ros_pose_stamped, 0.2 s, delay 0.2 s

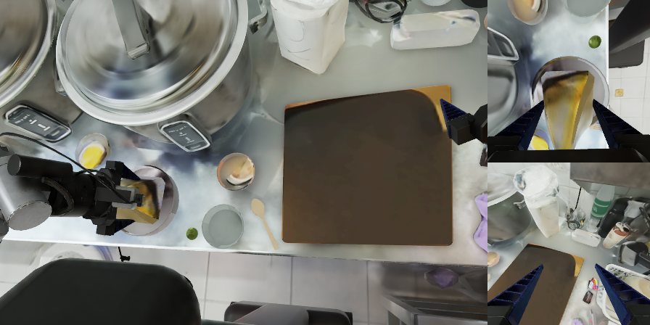R 441 -414 267, 75 31 -58, 39 -92 1, 103. L 282 258 86, 11 -26 -96, -99 7 -13, 95. Camera 158 -197 851, 26 24 -93, 6 -97 -23
right_pose: {position: {x: 0.4406, y: -0.4137, z: 0.2667}, orientation: {x: -0.870, y: -0.179, z: -0.452, w: 0.087}}
right_gripper: {position: 0.1034}
left_pose: {position: {x: 0.2822, y: 0.2583, z: 0.0859}, orientation: {x: 0.670, y: -0.728, z: 0.136, w: 0.050}}
left_gripper: {position: 0.0950}

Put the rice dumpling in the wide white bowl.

left_pose: {position: {x: 0.2808, y: 0.2578, z: 0.0689}, orientation: {x: 0.671, y: -0.728, z: 0.135, w: 0.052}}
left_gripper: {position: 0.1034}
